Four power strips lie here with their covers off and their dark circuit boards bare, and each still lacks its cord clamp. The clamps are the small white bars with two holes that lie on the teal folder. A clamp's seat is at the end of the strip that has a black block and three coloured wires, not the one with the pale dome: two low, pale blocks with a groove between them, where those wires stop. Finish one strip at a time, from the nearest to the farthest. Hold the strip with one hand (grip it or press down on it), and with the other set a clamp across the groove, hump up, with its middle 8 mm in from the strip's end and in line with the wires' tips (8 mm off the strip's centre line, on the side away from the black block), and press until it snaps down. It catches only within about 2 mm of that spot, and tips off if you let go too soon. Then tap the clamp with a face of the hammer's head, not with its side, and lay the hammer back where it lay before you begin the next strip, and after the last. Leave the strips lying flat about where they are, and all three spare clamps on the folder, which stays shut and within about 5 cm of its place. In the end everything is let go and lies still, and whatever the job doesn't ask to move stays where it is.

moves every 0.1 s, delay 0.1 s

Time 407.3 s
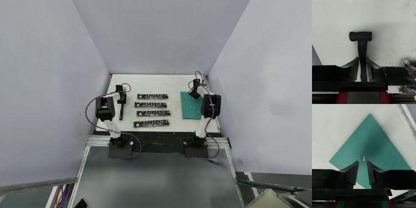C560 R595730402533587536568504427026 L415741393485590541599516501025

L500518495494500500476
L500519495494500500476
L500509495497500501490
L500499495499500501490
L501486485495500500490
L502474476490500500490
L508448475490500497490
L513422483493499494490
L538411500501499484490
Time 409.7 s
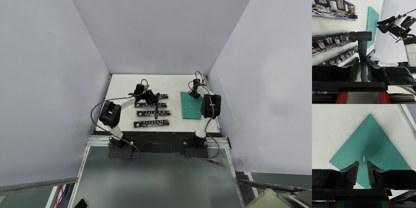C560 R595730402533587536568504427026 L508707378581551528552415504025

L559499490503508473490
L538511491503507482490
L521507495504506488490
L513500497505505491490
L511488498507505491490
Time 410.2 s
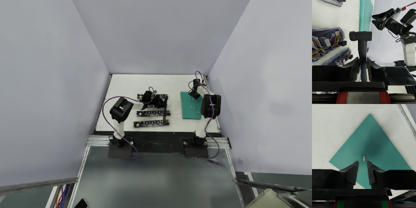C560 R595730402533587536568504427026 L523718374589538523537408510025

L511482498508505491490
L511481498507505491490
L510482498507505492490
L510483498506505493490
L510484497506505493490
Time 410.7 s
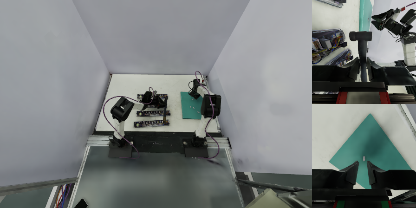C560 R595730402533587536568504427026 L524718374590536523535407509025

L509485498505504493490
L507486500505503494490
L506488500504502495490
L505491500504502497490
L503494501503501498490
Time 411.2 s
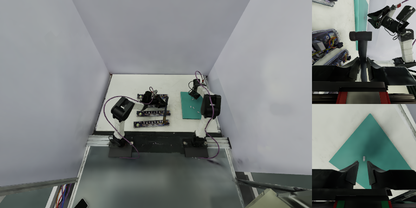C560 R595730402533587536568504427026 L525716374593531522531405505025

L502497501
L501499502
L501500502
hold
L501500502
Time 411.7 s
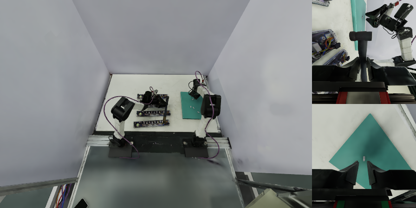C560 R595730402533587536568504427026 L525715373593529521529404503025

L500499502
L500499502
L500499502
L500499502
L500499502
L500499502
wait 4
L498504499499499502490
L497508498498499502490
L497520498495500504490
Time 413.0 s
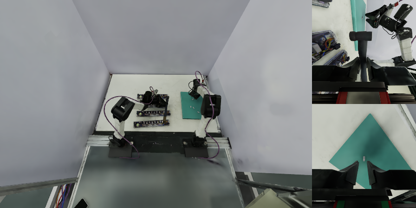C560 R595730402533587536568504427026 L526715374593529522529404503025

L498531498493500505490
L497547497490500507490
L496557496487500508490
L497536497492500505490
L499510499497500502490
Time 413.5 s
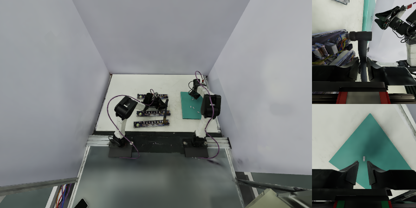C560 R595730402533587536568504427026 L526726374591535520534406509025

L497483498501499499490
L496463496505500497490
L482457491504500505490
L468453486503502512490
L440468487503502523490
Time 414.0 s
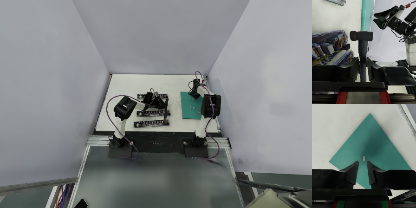C560 R595730402533587536568504427026 L525720373591536520535407507025

L417492490501502531490
L400513499500500537490
L395522501499499539490
L397521498498500539490
L401515494499501538490
